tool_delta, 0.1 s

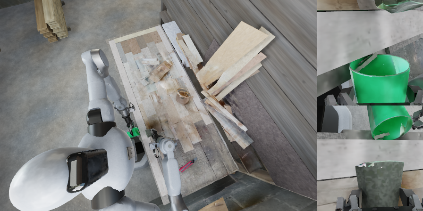R -66 990 67, -41 84 35, -22 -47 86, 55. L -223 1032 64, 27 61 -75, 3 -78 -62, 74. Camera 1044, 0 95 30, 100 0 0

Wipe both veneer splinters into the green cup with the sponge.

R499497497500499501460 L500500500500500500459
